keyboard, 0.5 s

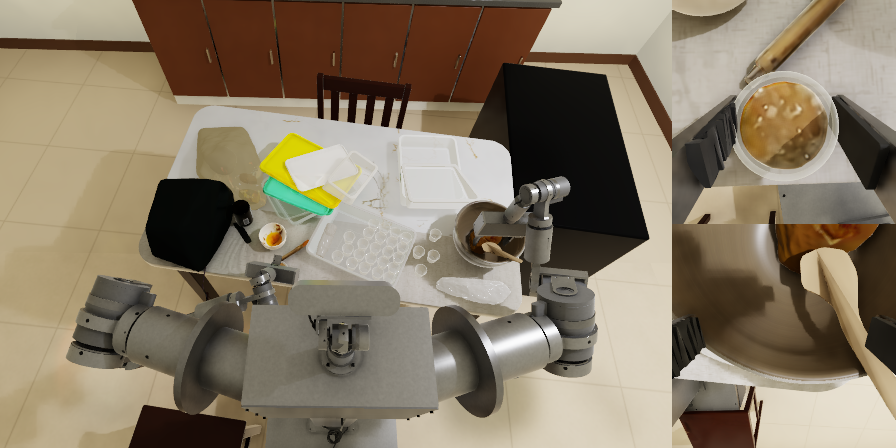R 558 1211 607, 0 100 0, 100 0 -1, 96. L -171 1353 561, 9 87 48, 98 0 -18, 53. Camera 1382, 2 87 48, 100 -2 0

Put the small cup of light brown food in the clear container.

L> r51 x3
